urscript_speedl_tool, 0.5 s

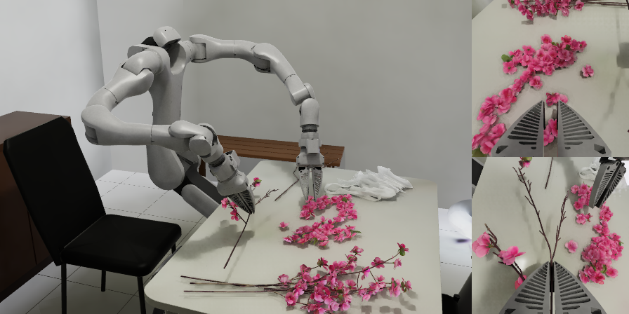R 52 743 1512, 46 85 27, 87 -37 -31, 5. L 277 757 1647, -1 86 -51, -100 1 2, 23. Camera 831, 0 34 94, 100 0 0

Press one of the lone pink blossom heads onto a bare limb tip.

speedl(in_tool([0.000, 0.000, 0.000, 0.00, 0.00, 0.00]), a=5) # right
rq_move(247) # right
speedl(in_tool([-0.001, -0.002, 0.012, 0.02, -0.01, -0.02]), a=5) # left
rq_move(205) # left
